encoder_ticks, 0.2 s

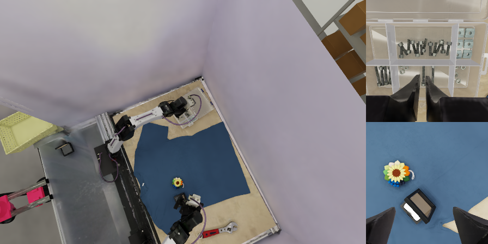R joints 15 85 66 -36 -23 -22, 330 -159 140, 39 51 -77, 73 -68 -9, 89. L joints 7 126 106 -37 -2 -2, 525 364 69, 52 8 -85, 14 -99 0, 8. Camera 385 24 1313, 10 21 -97, 91 -41 0
2220,3018,2797,1637,1785,1794,89,2124,3487,3251,1626,2031,2027,8

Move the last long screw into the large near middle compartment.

2220,3018,2797,1637,1785,1794,89,2178,3507,3370,1531,2117,2088,7
